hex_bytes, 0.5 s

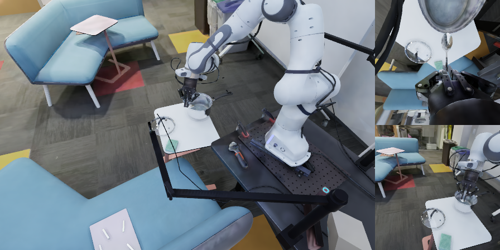R -9 855 923, -17 92 -35, 89 -1 -46, 9. Camera 1057, 0 75 67, 100 0 0

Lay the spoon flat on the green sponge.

5D77EAA177D79E577AFF9
